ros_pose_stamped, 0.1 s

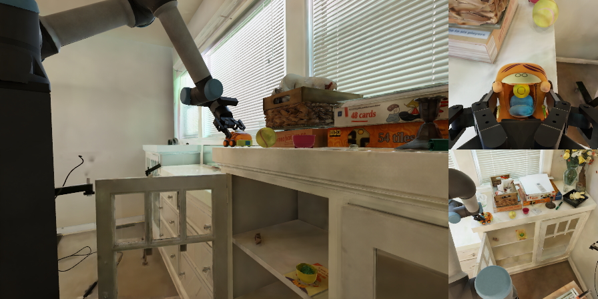R 658 -117 49, -9 -70 -71, -99 13 0, 66. Camera 23 -746 21, 67 74 -3, 74 -67 -2
pose: {position: {x: 0.6584, y: -0.1170, z: 0.0493}, orientation: {x: 0.609, y: -0.695, z: 0.252, w: 0.289}}
gripper: {position: 0.0656}

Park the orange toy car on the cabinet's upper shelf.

pose: {position: {x: 0.6480, y: -0.1166, z: 0.0748}, orientation: {x: 0.616, y: -0.689, z: 0.255, w: 0.286}}
gripper: {position: 0.0255}
